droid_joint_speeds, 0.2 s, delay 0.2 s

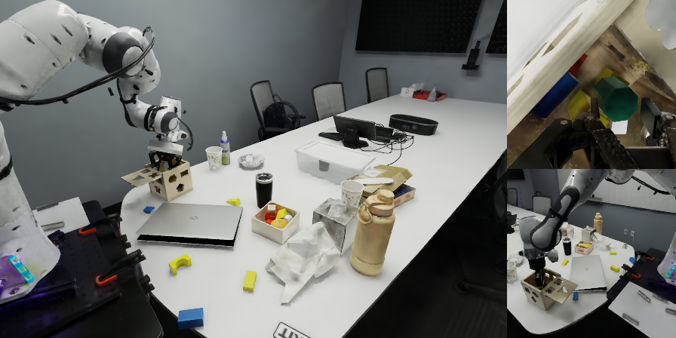R joints 17 58 23 -93 -11 141 -18, 484 434 98, -21 13 -97, -81 53 25, 46. Camera 128 -653 639, 56 70 -44, 77 -63 -1

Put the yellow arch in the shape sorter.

[-0.02, -0.46, -0.04, -0.22, 0.16, -0.15, 0.33, 0.48]
